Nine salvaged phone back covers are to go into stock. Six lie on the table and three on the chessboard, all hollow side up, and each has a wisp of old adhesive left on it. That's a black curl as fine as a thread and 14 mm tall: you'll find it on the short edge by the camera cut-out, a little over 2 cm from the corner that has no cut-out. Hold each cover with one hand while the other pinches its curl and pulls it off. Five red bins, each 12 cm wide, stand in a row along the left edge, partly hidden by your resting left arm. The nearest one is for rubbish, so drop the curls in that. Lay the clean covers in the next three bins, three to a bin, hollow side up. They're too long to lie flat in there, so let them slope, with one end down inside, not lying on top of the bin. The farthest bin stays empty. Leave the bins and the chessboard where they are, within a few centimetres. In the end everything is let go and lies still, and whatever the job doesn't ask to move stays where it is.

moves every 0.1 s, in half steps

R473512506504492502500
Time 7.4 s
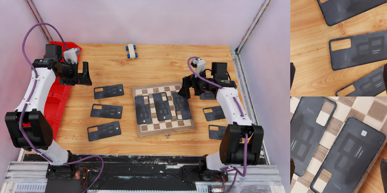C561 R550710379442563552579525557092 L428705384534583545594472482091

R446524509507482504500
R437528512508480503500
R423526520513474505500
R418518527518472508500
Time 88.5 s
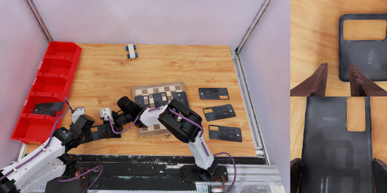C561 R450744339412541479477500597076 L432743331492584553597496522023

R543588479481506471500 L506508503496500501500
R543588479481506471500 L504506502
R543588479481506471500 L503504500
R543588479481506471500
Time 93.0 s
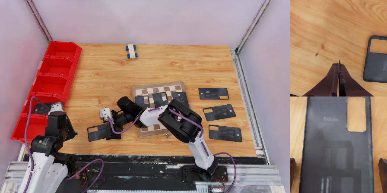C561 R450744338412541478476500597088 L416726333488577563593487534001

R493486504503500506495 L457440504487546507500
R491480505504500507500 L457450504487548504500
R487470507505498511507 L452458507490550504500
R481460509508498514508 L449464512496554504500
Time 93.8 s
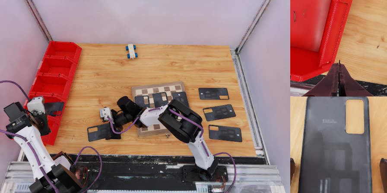C561 R449742339411540479476499597091 L392720331496588548599496517001

R483406508515496525500 L433498527507542507500
R486420505512496522500 L442512529510538507500
R489444502509496516500 L448516529512532507500
R490458501507496513500 L456508532515526508500
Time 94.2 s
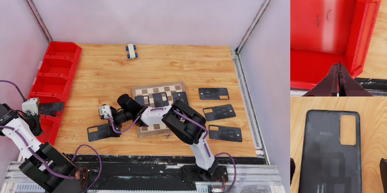C561 R448736340409537480476495597091 L383725331500590544600497506001

R490460501507496513500 L469514531515522505500
R491460503507496513500 L481514532515518505500
R493462501507496513500 L488518528515514502500
R493466501505498511500 L493520525514512500500
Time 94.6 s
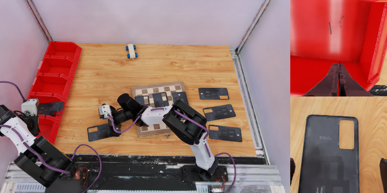C561 R448733340408534480476492597091 L379728332500590544600500501001

R496476501504498507500 L495518524513510499500
R500494500 L498510524514510498500
R503506500 L498510524514510498500
R503510500 L499510523514510498500
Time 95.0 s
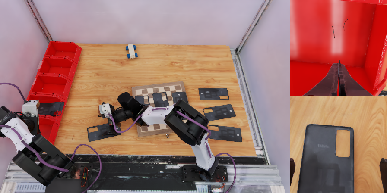C561 R447730340407531479475490596091 L378731332499589545600500501001

R503510500 L501512521513508496500
R503510500 L502510520513508496500
R503510500 L504504521513508496500
R503510500 L504500521513508496500
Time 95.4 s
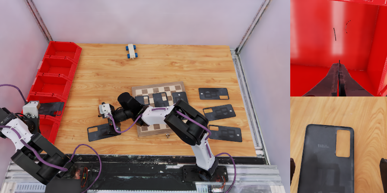C561 R447730340407531479475490596091 L378733332499589545600501501001

R503510500 L505496523513508496500
R503510500 L506496521511508495500
R503510500 L508496520511508495500
R503510500 L508496520511508495500
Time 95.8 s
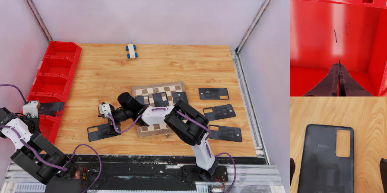C561 R447730340407531479475490596091 L378734333500589546600500500001

R503510500 L506496519510508496500
R503510500 L505496514509506497500
R501508501 L503496509506504497500
R501508501 L501496504
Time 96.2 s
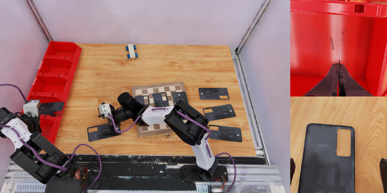C561 R447730340408532479475490596091 L379733335503587549600499497001

R501506501
R501506501
R501506501
R501506501
R501506501
R501506501
R500506500
R500504500
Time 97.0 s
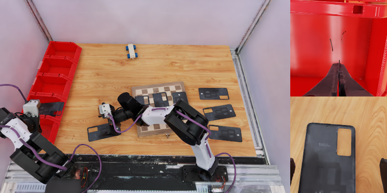C561 R447730340408532479475491596091 L379733335503587550600498497001

R500504500
hold
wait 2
L499498499499500501527
L497500500499500501527
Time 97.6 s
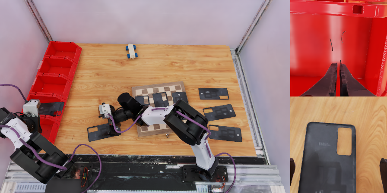C561 R447731340408532479475491596091 L379733335503587550600498497014

L499500499499500501523
hold
hold
hold
hold
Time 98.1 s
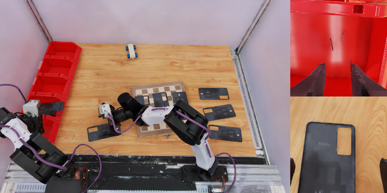C561 R447731340408532479475491596091 L379733335503587550600498497026

R511492506499514501500 L503478500
R524486514496526501500 L506456500
R533478518496538501500 L523434501504508502500
R533452527497544506500 L541422500507518502500
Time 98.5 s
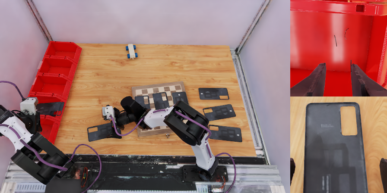C561 R452737340408538487485497599091 L378727335502587550600500496026

R520426530504542513500 L555430498507522499500
R523420536504546516500 L575446498509536497500
R530432538502550514500 L586466499510544493500
R540446537500556511500 L598482499512552492500
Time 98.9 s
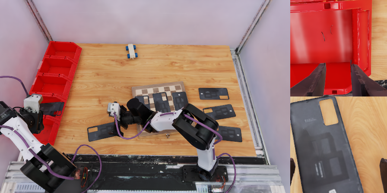C561 R458732344408537507507497600091 L385718334507585552598503482026

R544448538500560511500 L598488502516556493500
R543446540500560514500 L598498502519558494540
R543446537500560514500 L598508502517558492540
R543448540500562514500 L599520498516558491540
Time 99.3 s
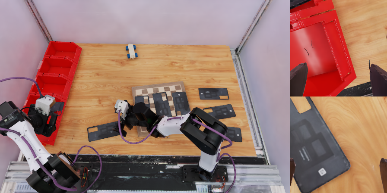C561 R467732348413539531533499594091 L396716335519582554591507458067

R545452540500562514500 L596524498514558492527
R548454540500562514500 L593528498514558492523
R552456541500564514500 L591528497517556492511
R554456540501564513500 L589532496516556491500
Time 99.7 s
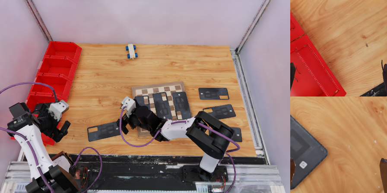C561 R474730353425539553558501581091 L407719335533579552576510436091

R555458539500564511500 L586536496516556491500
R560466535498564510500 L585538497517556492500
R564474533497564508500 L582540500519556494500
R568482532496564507500 L579540503521554494500
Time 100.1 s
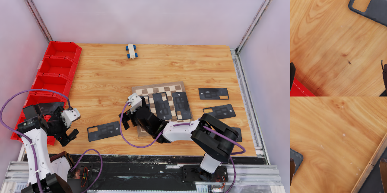C561 R482728359442538572579503562091 L418725333547577544556513418091

R568484532496564507500 L578540504521554494500
R567486531496564507500 L579550506516554493500
R563484529497562508500 L580558507510552493500
R546476523500548508500 L563548506507538493500
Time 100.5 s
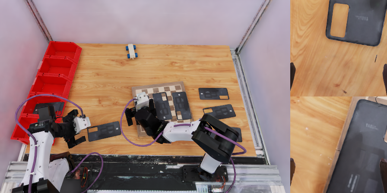C561 R493731362465543583593503538091 L428732333557575534532518407091

R536474524501546510500 L552550509499524493500
R529474525503542509500 L539548510493514496500
R525474526503540509500 L538552506487510495500
R519478520501532507500 L527544502489504497500
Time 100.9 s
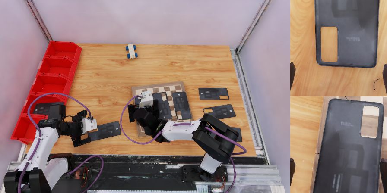C561 R498731364479543588598505521091 L434738335561575524522514403091

R515494516499526501500 L517536501490498498500
R512502516497520497500 L511528500494496500500
R509506516497518497500 L510526496492496500500
R508504514497514497500 L509528492489496500500
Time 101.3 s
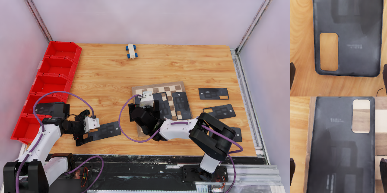C561 R499734365486547587599503514091 L436740336561576523522511403091

R507498513499514499500 L509528489489498500500
R504494516499510499500 L507524488492498500500
R502494517500510497500 L507518488494498500500
R501494516499508496500 L506516486
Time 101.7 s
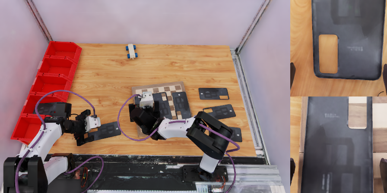C561 R500737365489550586599501512091 L436742336560577521522509403091

R498492513500506497500 L506516486
R498486513503506500500 L505516485
R498482513504506502500 L505514485
R498480513506506503500 L505512487
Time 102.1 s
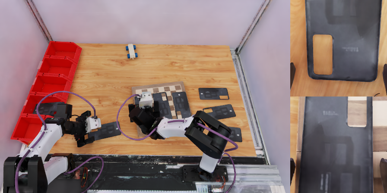C561 R500738365490551585599500512091 L436743335560577520523508403091

R498480513506506503500 L504504496
R498480513506506503500
R498480513506506503500
R498484510504504502500
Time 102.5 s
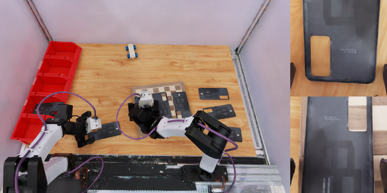C561 R500736366491550586599501511091 L436744335560577520523508403091

R500490506
R501496501
hold
hold
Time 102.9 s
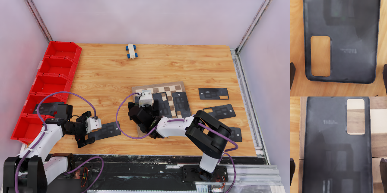C561 R500736366492549587600500510091 L436744335560577521523508403091

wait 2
L503506500493502498500
L504512502487502498500
L504514502485502498500
L505508509489502497500
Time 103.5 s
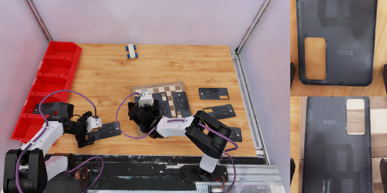C561 R500736366492549587600500510091 L437745334561578515524501403091

L500508506493502501500
L497510503494502503500
L493514498494502505500
L492516494490502507500
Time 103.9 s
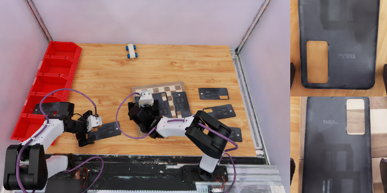C561 R500736366492549587600500510091 L438745335562577514524499403091

L489518491490502507500
L489520488488500508500
L489518488491500508471
L488518487491500508471
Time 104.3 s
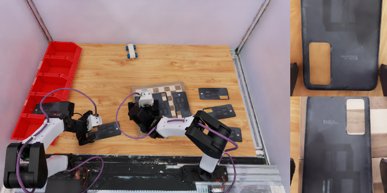C561 R500736366492549587600500510091 L438745336562577514523499403080

L488518487490500510478
L486520483488500511487
L486520483488500511487
L486520483490500510487
L488508484495502510490
L489494485503502509490
L492470488515502508490
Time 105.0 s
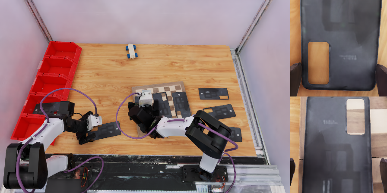C561 R500736366492549587600500510091 L438745335562577515523501403076

L495446491528502504490
L497454494523502501490
L496476490510502502490
L496504484493502501490
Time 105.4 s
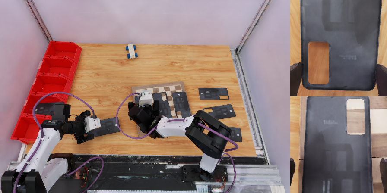C561 R500736366492549587600500510091 L437737336561574527523516404076

L496512484490502501490
L497508491493502501490
L497502494
L497500497
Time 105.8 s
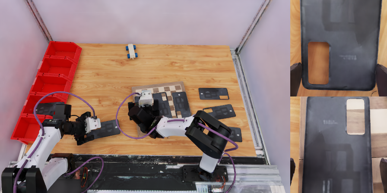C561 R500736366492549587600500510091 L437739335561576523522512403076

hold
hold
L500498503
L500496506
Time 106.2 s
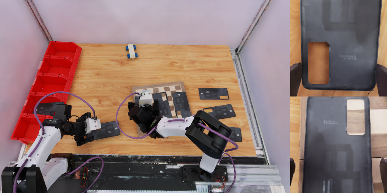C561 R500735367492549587600500510091 L437739334561576522521511403076

L500496506
L500496506
L500496506
L500496506
L500496506
L500496506
L500496506
L501496504
L500496503
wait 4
L497494503499492499490
L494488505499484499490
L488476511497468494490
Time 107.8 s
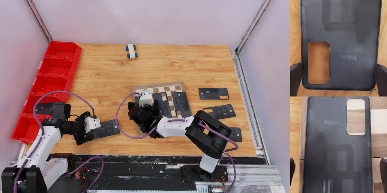C561 R500735366491549587600500510091 L437738335561575524525511404076

L485466514495456491490
L480462516492446491490
L477464513488442490490
L476468509483440491490
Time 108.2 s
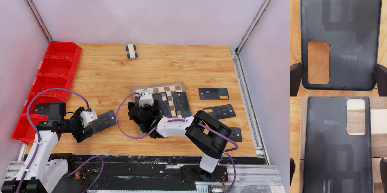C561 R500735366491549587600500510091 L435731338558572538546509412076

L473468509483438491490
L473468509483438491490
L471468510485436490490
L470470512485434490490
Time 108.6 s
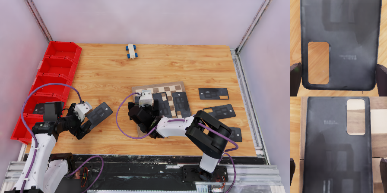C561 R500735366491549587600500510091 L432725340550571549569502427076

L470470512485434490490
L468470513486434491490
L467470514486434491490
L464470514486434491490
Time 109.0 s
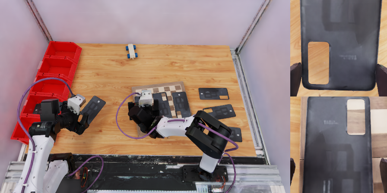C561 R500735366491549587600500510091 L429720342539572558586494450076

L463472516486434491490
L461474517489434491490
L460476518489434491490
L457478518489434491490
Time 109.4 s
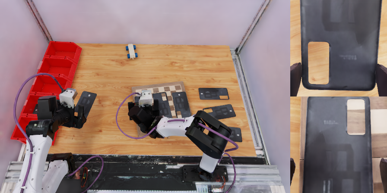C561 R500735366491549587600500510091 L425715344526572564596487475076

L455478520489432491490
L453482520488432493490
L453484520489432494490
L451484521490432493490
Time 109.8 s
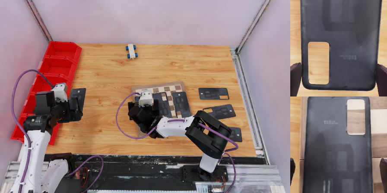C561 R500735366491549587600500510091 L421711347512575565598481504076

L448486521492432494490
L447488522492432494490
L444488522492432494490
L445488524492434494490
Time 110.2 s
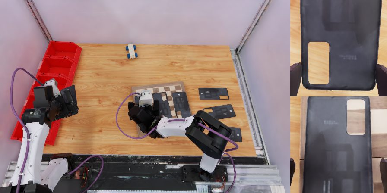C561 R500735366491549587600500510091 L416710351499579561592476532076

L444492522493432496490
L446494521493434496490
L444496519493434496490
L441496519493432496490
